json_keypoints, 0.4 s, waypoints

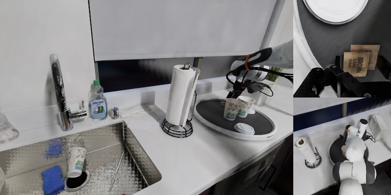R 739 -333 46, 21 5 -98, -21 98 0, 62. Camera 125 554 450, 85 -35 -40, -37 -93 5
{"arm": {"points": [713.6, -338.6, 163.4, 747.7, -372.8, 46.2, 730.2, -292.9, 46.3]}}

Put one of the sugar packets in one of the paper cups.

{"arm": {"points": [717.2, -339.5, 150.1, 754.0, -372.7, 33.4, 735.5, -292.6, 33.7]}}
